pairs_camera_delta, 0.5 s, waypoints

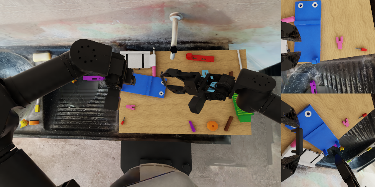R 110 -58 771, -73 -14 67, -40 -71 -58, 65. L -58 -50 764, 8 11 99, -98 -17 10, 22. Camera 890, -9 -12 -99

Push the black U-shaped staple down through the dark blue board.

R: position x=-1 y=+10 z=+17 rotation rx=-27.2 ry=-8.1 rz=+21.3 grip=-41 | L: position x=+0 y=+0 z=+0 rotation rx=+0.0 ry=+0.0 rz=+0.0 grip=+1
